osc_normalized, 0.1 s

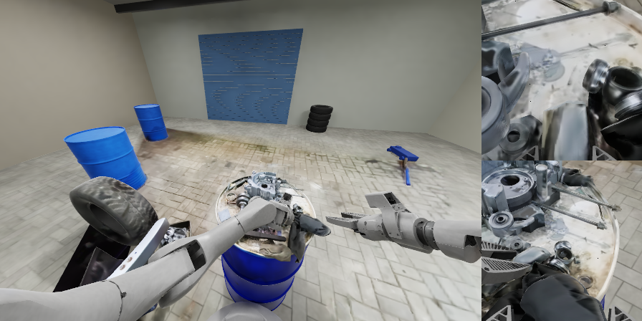R 406 -355 199, 70 19 -69, 26 -97 0, 65. L 562 -226 23, 57 -39 -72, -56 -83 0, 34. Base. Camera 52 23 669, 86 0 -51, 0 -100 0

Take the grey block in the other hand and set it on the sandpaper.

[0.000, 0.000, 0.000, 0.000, 0.000, 0.000, -0.09, 0.000, 0.000, 0.000, 0.000, 0.000, 0.000, 0.60, 0.000, 0.000, 0.000]
